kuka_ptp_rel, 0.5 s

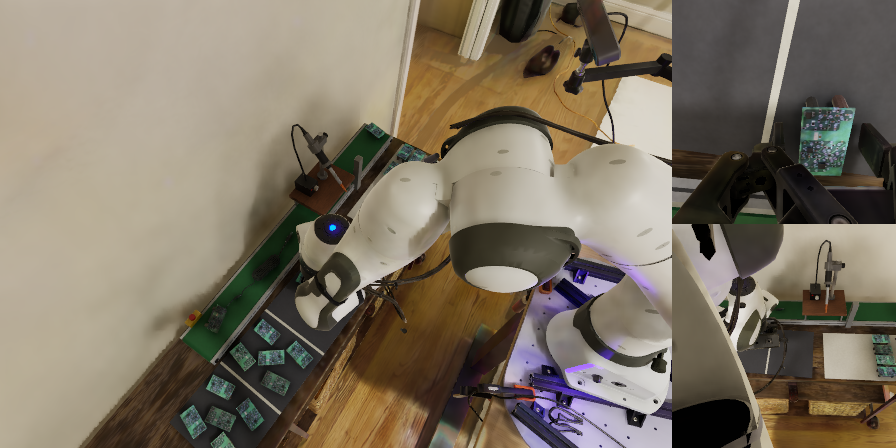R joints 23 54 -5 -112 39 180 -24, 582 128 24, 21 2 -98, -11 99 0, 59. Camera 311 430 993, 27 -43 -86, -85 -53 0

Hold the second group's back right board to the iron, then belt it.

PTP_REL {A1 0.14, A2 0.00, A3 -0.06, A4 0.04, A5 0.23, A6 -0.04, A7 -0.12}
GRIP(58.7)
